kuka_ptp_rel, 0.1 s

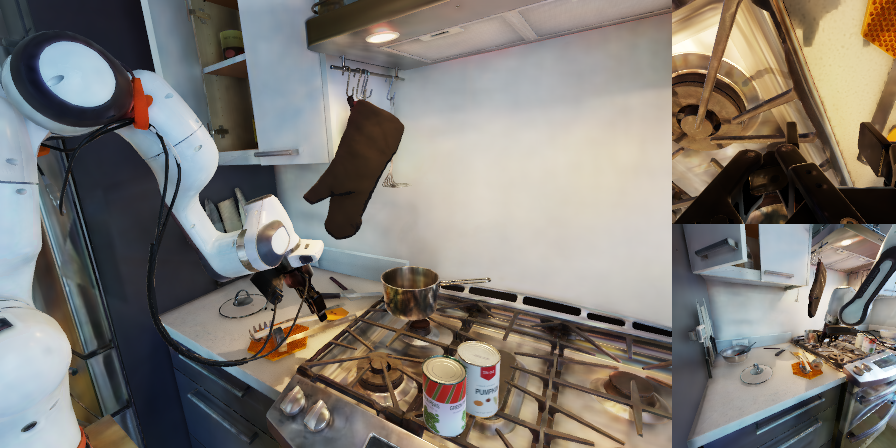R joints 6 10 -9 -140 -26 169 45, 560 -13 124, 31 -13 -94, 38 93 0, 49. Camera -4 -560 562, 75 61 -25, 61 -78 -8

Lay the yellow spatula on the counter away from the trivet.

PTP_REL {A1 0.82, A2 1.34, A3 0.55, A4 1.63, A5 0.39, A6 -0.66, A7 0.78}
GRIP(47.5)
